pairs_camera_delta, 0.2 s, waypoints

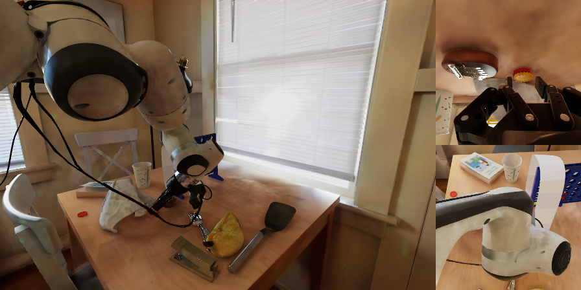R -240 236 798, -70 67 25, -13 23 -97, 44. Camera 434, 0 -97 -23

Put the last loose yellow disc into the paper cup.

position x=+0 y=+0 z=+0 grip=-44
